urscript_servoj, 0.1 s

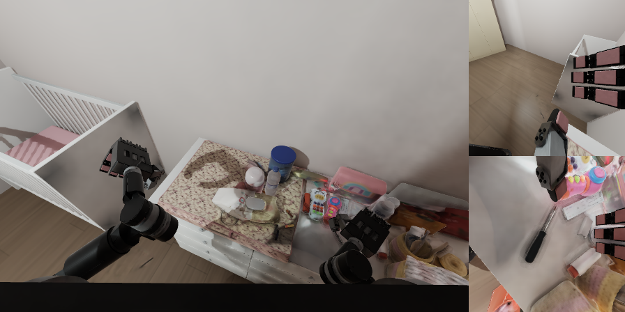R joints 98 -81 -120 -93 -69 83 83, 438 -478 65, 90 6 -43, -14 -90 -41, 102, tips -32 88 164, 28 195 215, 23 221 191, 25 241 160. L joints 60 97 -34 -92 56 95 -20, 525 384 278, 40 -9 -91, -39 -92 -8, 61, tips -25 -98 158, -22 -160 172, -29 -182 148, -27 -201 120. Torso joints 26. Base. Camera 111 -2 862, 68 -1 -73, 0 -100 1
servoj([1.7180, -1.4140, -2.0895, -1.6219, -1.2079, 1.4513, 1.4454]) # right
rq_move(32) # right
set_thumb([-0.032, 0.088, 0.164]) # right
set_index([0.028, 0.195, 0.215]) # right
set_middle([0.023, 0.221, 0.191]) # right
set_ring([0.025, 0.241, 0.160]) # right
servoj([1.0523, 1.6940, -0.5866, -1.6115, 0.9773, 1.6529, -0.3415]) # left
rq_move(128) # left
set_thumb([-0.025, -0.098, 0.158]) # left
set_index([-0.022, -0.160, 0.172]) # left
set_middle([-0.029, -0.182, 0.148]) # left
set_ring([-0.027, -0.201, 0.120]) # left
set_torso([0.026])
set_base([0.000, 0.000, 0.0000])

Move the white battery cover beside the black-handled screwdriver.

servoj([1.7159, -1.4104, -2.0947, -1.6191, -1.2097, 1.4458, 1.4625]) # right
rq_move(33) # right
set_base([0.000, 0.000, 0.0002])
